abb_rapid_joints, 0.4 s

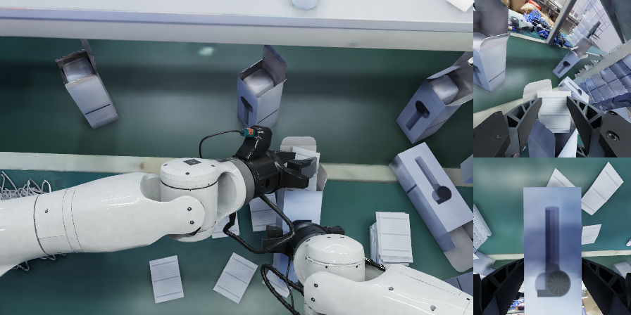R joints -20 -12 -23 -131 -72 -10 49, 335 -220 125, 47 9 -88, -5 100 7, 67. L joints 37 -76 -8 -94 -103 10 39, 435 -218 207, 48 -67 -57, -43 -74 51, 51. Camera 129 -117 969, 37 2 -93, 4 -100 0
T_ROB_R: MoveAbsJ [-20.5,-12.2,-22.7,-130.6,-72.2,-9.5,48.7], vmax, fine, tool0;
T_ROB_R: g_MoveTo 67.5;
T_ROB_L: MoveAbsJ [36.8,-76.2,-8.0,-93.7,-103.0,9.8,39.4], vmax, fine, tool0;
T_ROB_L: g_MoveTo 51.3;

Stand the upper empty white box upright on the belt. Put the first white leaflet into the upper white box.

T_ROB_R: g_MoveTo 63.5;
T_ROB_L: MoveAbsJ [37.5,-76.0,-7.4,-94.3,-102.5,9.1,39.6], vmax, fine, tool0;
T_ROB_L: g_MoveTo 46.5;
